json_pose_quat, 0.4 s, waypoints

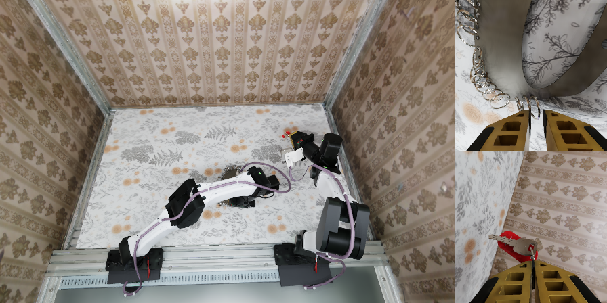R 398 -296 203, 85 45 -27, 16 27 95, 2. L 200 -69 27, 12 32 -94, -2 -95 -32, 12. Camera -148 -39 973, 53 -1 -85, -3 -100 -1
{"right": {"position": [0.398, -0.296, 0.203], "rotation": [0.351, 0.353, 0.716, 0.489], "gripper": 0.002}, "left": {"position": [0.200, -0.069, 0.027], "rotation": [0.164, -0.984, 0.019, -0.060], "gripper": 0.012}}

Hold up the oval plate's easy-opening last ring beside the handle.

{"right": {"position": [0.399, -0.296, 0.203], "rotation": [0.348, 0.354, 0.715, 0.492], "gripper": 0.000}, "left": {"position": [0.203, -0.071, 0.025], "rotation": [0.160, -0.985, 0.021, -0.067], "gripper": 0.011}}
